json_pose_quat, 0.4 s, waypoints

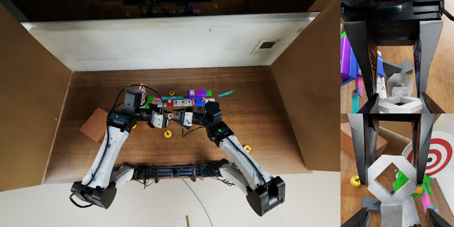R 265 0 284, 31 92 -23, 86 -17 48, 44. L 251 28 312, 10 -87 -48, -86 17 -49, 32. Camera 40 22 909, 35 0 -94, -3 -100 -1
{"right": {"position": [0.265, 0.000, 0.284], "rotation": [0.223, -0.498, -0.604, -0.581], "gripper": 0.044}, "left": {"position": [0.251, 0.028, 0.312], "rotation": [0.214, 0.449, -0.733, 0.464], "gripper": 0.032}}

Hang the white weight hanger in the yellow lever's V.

{"right": {"position": [0.253, -0.040, 0.293], "rotation": [0.222, -0.501, -0.603, -0.580], "gripper": 0.045}, "left": {"rotation": [0.215, 0.450, -0.733, 0.464], "gripper": 0.019}}
